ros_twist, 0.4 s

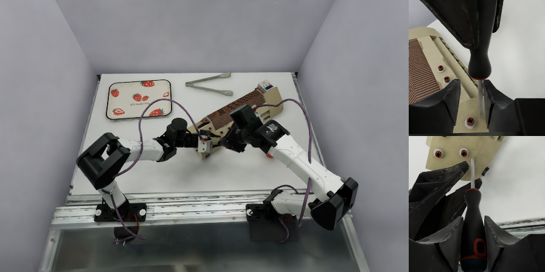R 218 -110 206, 49 25 -84, -39 -80 -46, 26. L 257 -85 148, 7 -98 -17, -86 3 -50, 26. Camera -189 -6 958, 50 -3 -86, -1 -100 3

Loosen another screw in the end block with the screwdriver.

right_twist: {linear: {x: 0.000, y: 0.000, z: -0.001}, angular: {x: -0.01, y: 0.00, z: 0.00}}
right_gripper: {position: 0.000}
left_twist: {linear: {x: -0.002, y: -0.001, z: 0.001}, angular: {x: 0.00, y: 0.00, z: 0.00}}
left_gripper: {position: 0.017}
